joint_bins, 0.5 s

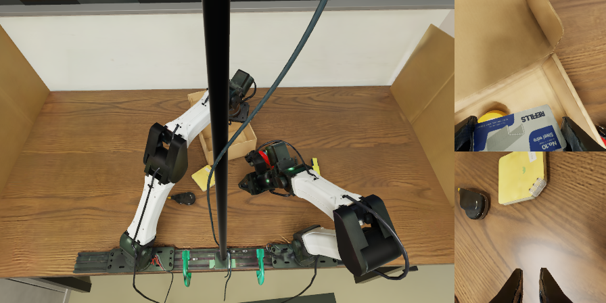R joints 21 69 30 -20 -33 3, 218 -71 89, 22 66 -72, 50 -71 -50, 13. L joints -37 131 124 -55 -10 -21, 471 -50 149, 48 -12 -87, -21 -98 2, 58. Camera -190 -2 907, 55 -2 -83, -2 -100 1

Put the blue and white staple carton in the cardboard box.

128 128 128 128 128 128 35 126 139 131 127 124 120 148
